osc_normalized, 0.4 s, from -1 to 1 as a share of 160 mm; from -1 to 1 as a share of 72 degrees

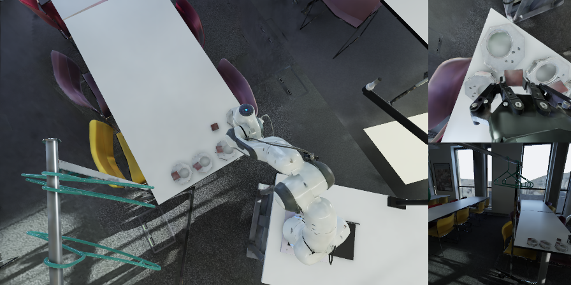R 424 -483 71, 1 1 -100, 31 95 1, 43. Camera 469 -36 1442, 6 -25 -97, -98 -22 0

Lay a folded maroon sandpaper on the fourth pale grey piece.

[-0.107, 0.020, -0.014, 0.002, -0.001, 0.273, 0.92]
